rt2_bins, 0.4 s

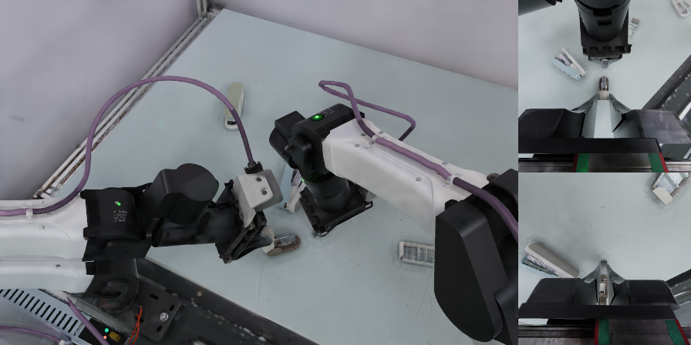R 249 54 33, 23 -25 -94, -68 -73 2, 11. L 173 132 79, 64 -61 -48, -69 -72 0, 22. Camera -120 -2 704, 52 25 -82, 44 -90 0

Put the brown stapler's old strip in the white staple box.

0 134 88 139 127 128 96 231 134 122 127 155 156 128 222
